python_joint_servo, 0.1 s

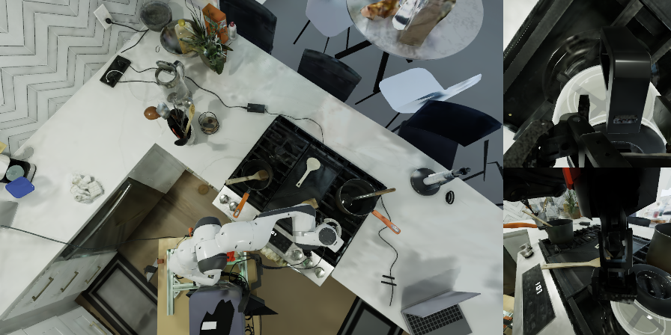R joints -23 21 -63 -106 25 125 -4, 128 -641 125, 4 -18 -98, 100 -3 4, 53. Camera 155 -284 1491, 24 -2 -97, -7 -100 0
arm.servo_j([-0.395, 0.364, -1.093, -1.856, 0.438, 2.183, -0.063])
arm.gripper.move(0.053)

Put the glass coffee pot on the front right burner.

arm.servo_j([-0.325, 0.275, -1.147, -1.850, 0.341, 2.135, -0.003])
arm.gripper.move(0.052)
